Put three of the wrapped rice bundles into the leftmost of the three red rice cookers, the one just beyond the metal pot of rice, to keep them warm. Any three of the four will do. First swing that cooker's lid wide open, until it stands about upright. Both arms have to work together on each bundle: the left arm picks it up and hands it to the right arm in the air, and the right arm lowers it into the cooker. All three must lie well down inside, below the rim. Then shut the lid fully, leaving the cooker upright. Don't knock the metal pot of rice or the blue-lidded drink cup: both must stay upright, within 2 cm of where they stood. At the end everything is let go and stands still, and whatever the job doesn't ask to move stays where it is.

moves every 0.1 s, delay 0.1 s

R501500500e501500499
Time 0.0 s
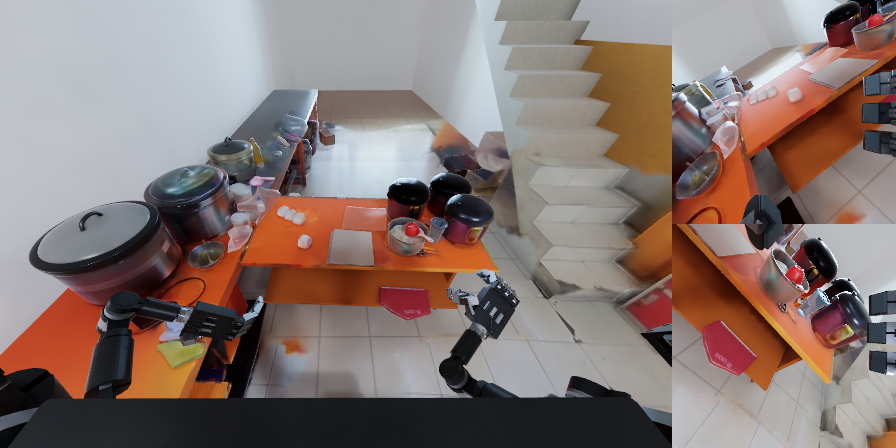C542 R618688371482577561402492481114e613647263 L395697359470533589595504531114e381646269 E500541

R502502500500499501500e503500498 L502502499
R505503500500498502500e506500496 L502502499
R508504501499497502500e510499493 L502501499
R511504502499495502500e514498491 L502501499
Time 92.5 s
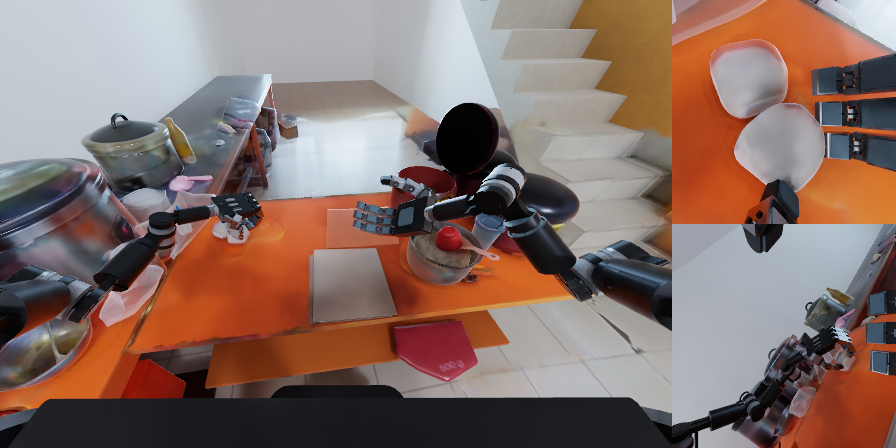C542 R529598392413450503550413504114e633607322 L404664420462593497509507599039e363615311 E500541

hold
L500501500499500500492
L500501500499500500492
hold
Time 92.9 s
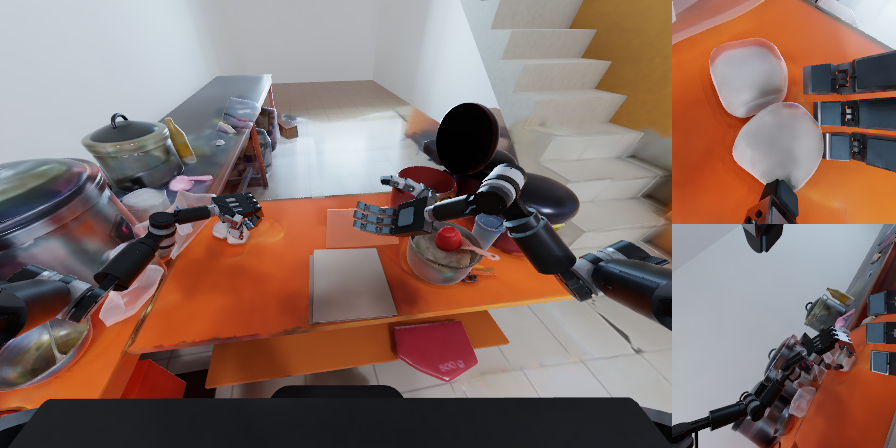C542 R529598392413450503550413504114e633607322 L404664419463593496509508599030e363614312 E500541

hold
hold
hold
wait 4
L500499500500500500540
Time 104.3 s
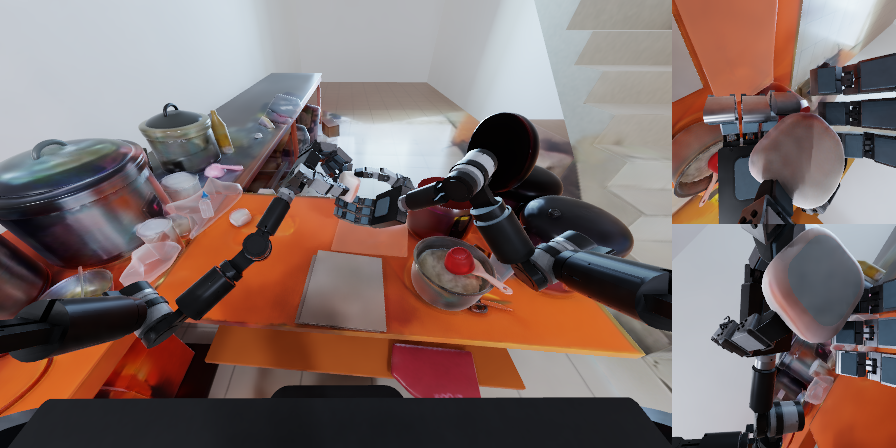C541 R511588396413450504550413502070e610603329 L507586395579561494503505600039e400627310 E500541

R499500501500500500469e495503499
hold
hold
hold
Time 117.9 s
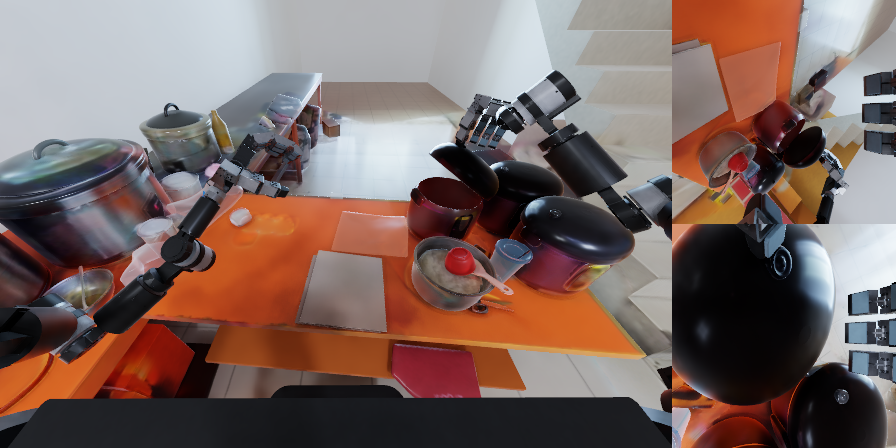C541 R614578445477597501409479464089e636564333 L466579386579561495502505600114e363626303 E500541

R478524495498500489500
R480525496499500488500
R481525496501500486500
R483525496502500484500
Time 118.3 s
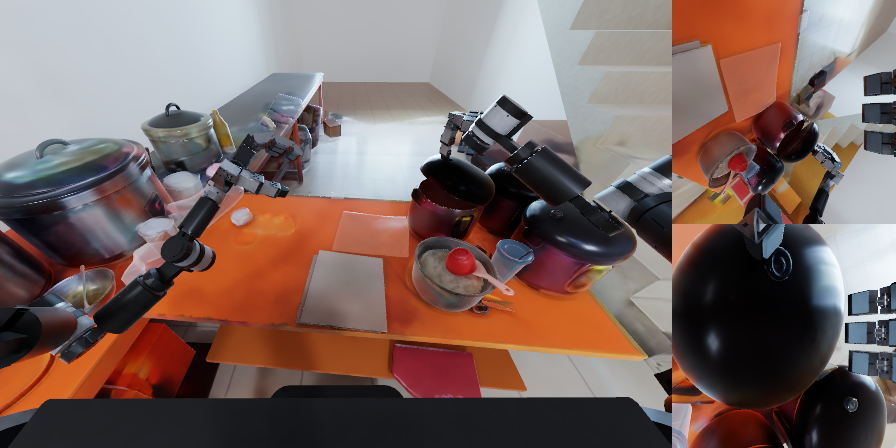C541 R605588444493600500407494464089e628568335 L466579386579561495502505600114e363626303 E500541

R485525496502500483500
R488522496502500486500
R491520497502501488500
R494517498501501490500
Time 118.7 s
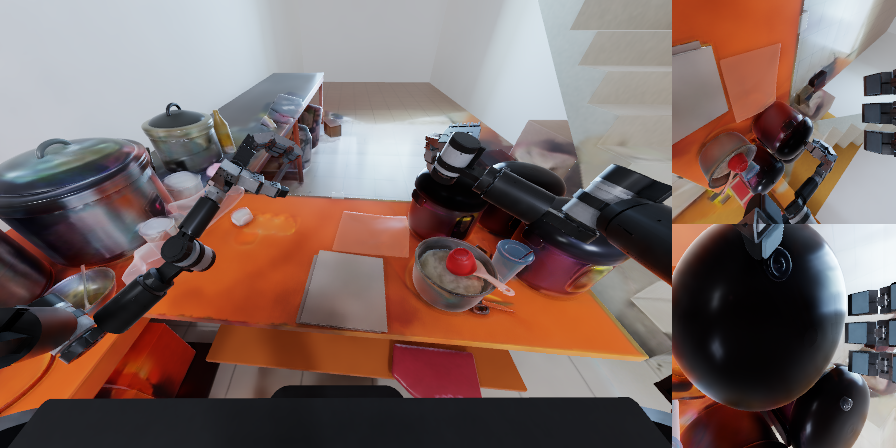C541 R598598442515599504408515464089e620574337 L466579386579561495502505600114e363626303 E500541

R494514497501500491500
R497509498501500494500
R499506499500500496500
R501503499
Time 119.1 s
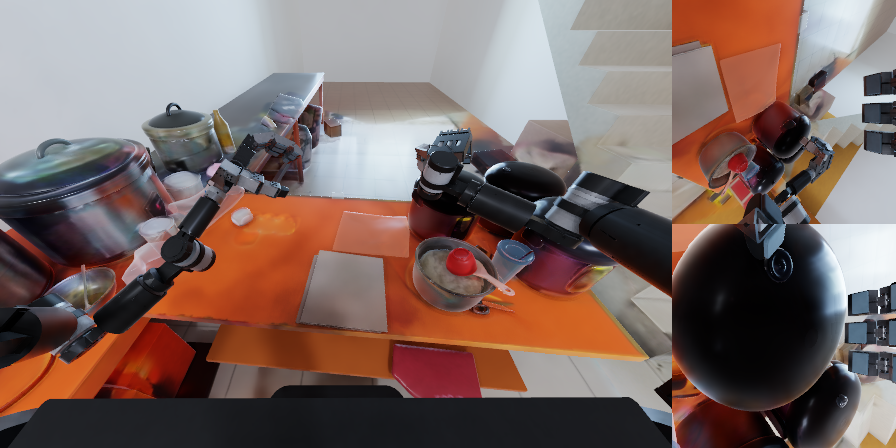C541 R596603442525597505410525465088e615578337 L466579386579561495502505600114e363626303 E500541

R502501499
R502501499
R502501499
R503501499
R502500499
R502500499
R502501499
R500501499
R498500498
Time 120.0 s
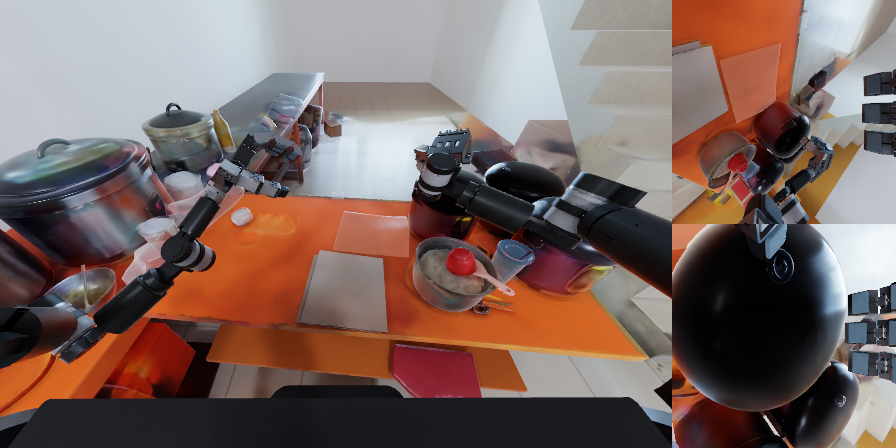C541 R595603442526596506410527465088e614578337 L466579386579561495503505600114e363626303 E500541

R494499497500501499500
R490497497
R488489496
R487480495500501500500
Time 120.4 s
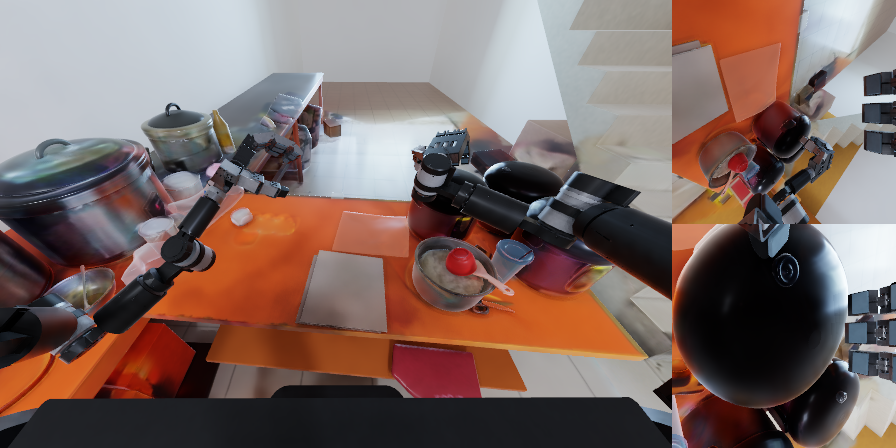C541 R593603441528596504410528466088e612577337 L466579386579561495503505600114e363626303 E500541

R489469488500501500527
R488461480501500500527
R489459474501500500507
R490461469
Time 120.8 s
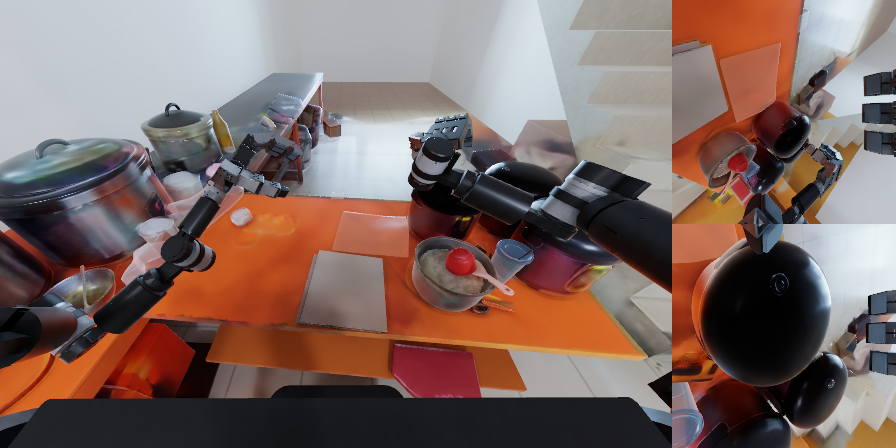C541 R587589434529596505410529467114e610572338 L466579386579561495502505600114e363626303 E500541

R493473477
R496483486
R498493493
R499498498
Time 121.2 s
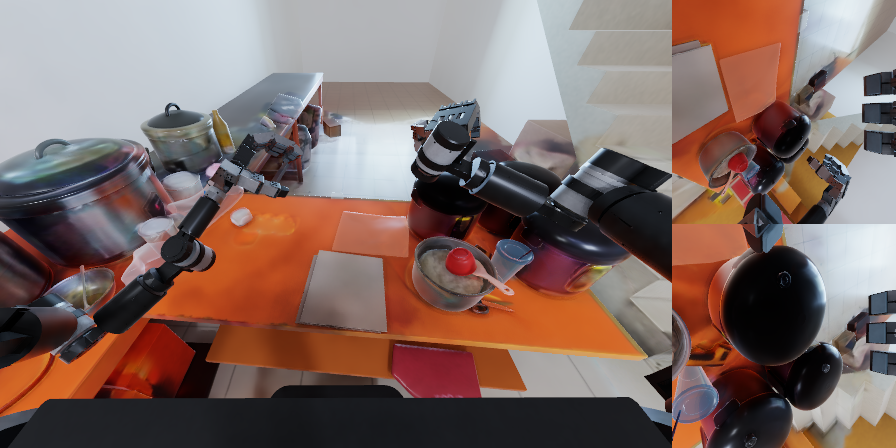C541 R584578425529596505410528467114e611567338 L466579386579561495502505600114e363626303 E500541

hold
hold
hold
hold
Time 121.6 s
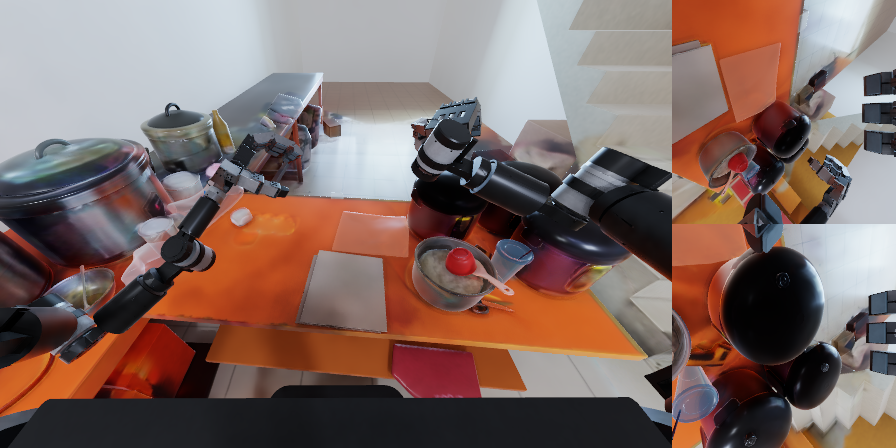C541 R584578425528596505410529467114e611566338 L466579386579561495502505600114e363626303 E500541

hold
hold
hold
hold
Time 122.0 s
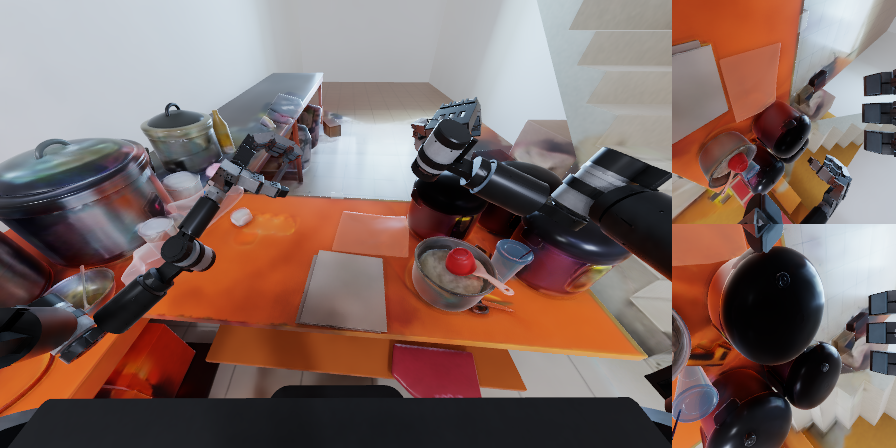C541 R584578425529596505410529467114e611566338 L466579386579561495502505600114e363626303 E500541

hold
hold
hold
hold
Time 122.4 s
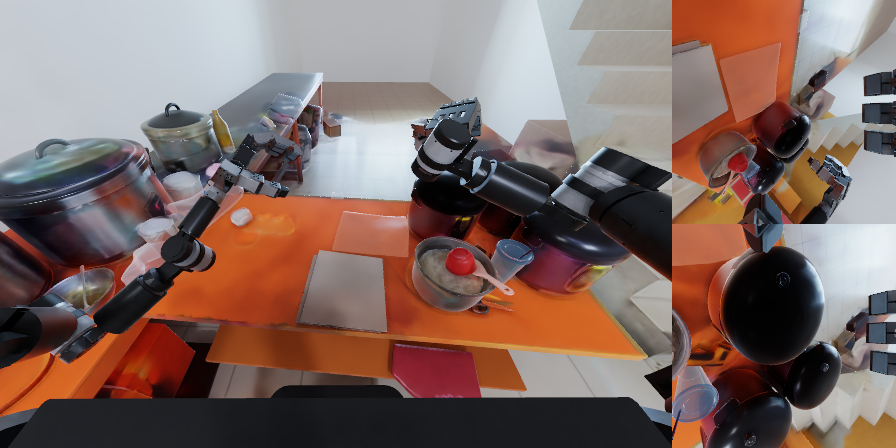C541 R584578425529596505410529467114e611566338 L466579386579561495502505600114e363626303 E500541

done
